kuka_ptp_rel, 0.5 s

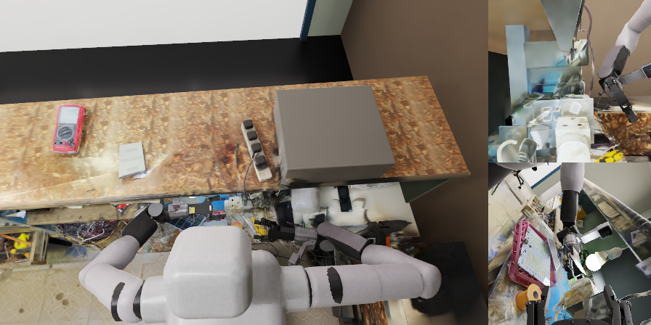R joints -4 78 -55 -108 -41 -44 -33, 210 -105 157, 21 97 -8, 53 -5 85, 70. L joints -21 42 62 -72 -51 -36 -62, 321 27 106, 1 -100 3, -100 -1 0, 62. Camera -4 -44 1218, 42 -2 -91, -7 -100 0

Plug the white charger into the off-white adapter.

R: GRIP(70.0)
L: PTP_REL {A1 3.07, A2 5.19, A3 -0.41, A4 -4.92, A5 -0.77, A6 -1.62, A7 0.51}
